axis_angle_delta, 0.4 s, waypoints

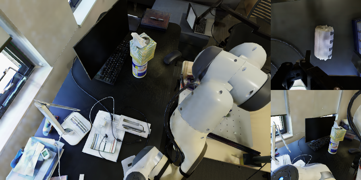R 328 519 112, 0 -1 -100, 16 99 -1, 74. Camera 340 475 1015, 10 -44 -89, -98 -22 0

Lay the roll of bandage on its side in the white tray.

position: 0.0 -0.8 -7.6; rotation: 0.34 -0.04 -0.94 1.7; gripper: 7.5
